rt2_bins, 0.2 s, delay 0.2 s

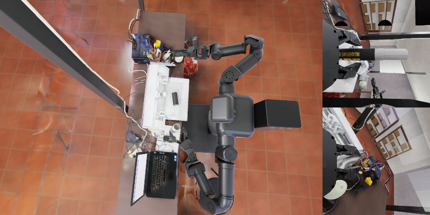R 338 -553 215, 90 -15 -40, -32 -87 -38, 41. L 310 90 232, 65 -76 0, -76 -65 0, 71. Camera 399 186 1367, 2 -21 -98, -100 -8 0

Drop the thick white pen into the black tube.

0 126 119 122 130 127 121 147 128 128 128 128 128 128 84
